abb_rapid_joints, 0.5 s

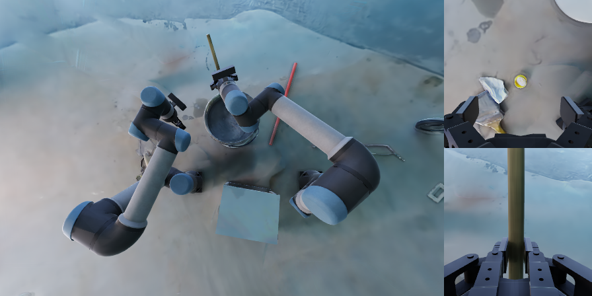R joints -139 -74 91 -157 -107 14, 515 149 395, 74 26 -62, 33 -94 0, 16. L joints -204 -116 117 -88 -89 19, 326 391 300, -5 4 -100, -68 -73 0, 85. Camera 73 77 1118, 14 9 -99, 0 -100 -9
T_ROB_R: MoveAbsJ [-138.9,-73.6,90.7,-157.0,-107.2,13.7], vmax, fine, tool0;
T_ROB_R: g_MoveTo 16.1;
T_ROB_L: MoveAbsJ [-204.0,-115.7,116.8,-88.1,-89.0,18.8], vmax, fine, tool0;
T_ROB_L: g_MoveTo 84.9;

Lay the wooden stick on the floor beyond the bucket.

T_ROB_R: MoveAbsJ [-142.9,-72.5,67.7,-130.3,-112.3,21.1], vmax, fine, tool0;
T_ROB_R: g_MoveTo 0.0;
